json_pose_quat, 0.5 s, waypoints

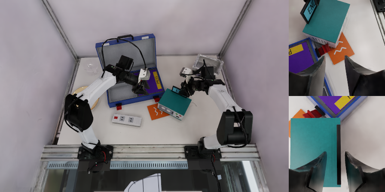R 331 -201 147, 39 71 -59, 86 -50 -2, 32. L 294 2 211, -16 -88 -46, -99 17 1, 33. Camera -179 -3 962, 50 3 -86, 0 -100 -3
{"right": {"position": [0.331, -0.201, 0.147], "rotation": [0.235, -0.775, -0.440, -0.387], "gripper": 0.032}, "left": {"position": [0.294, 0.002, 0.211], "rotation": [0.401, 0.552, -0.652, 0.332], "gripper": 0.033}}

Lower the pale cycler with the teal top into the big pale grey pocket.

{"right": {"position": [0.337, -0.197, 0.122], "rotation": [0.232, -0.774, -0.438, -0.394], "gripper": 0.031}, "left": {"gripper": 0.032}}
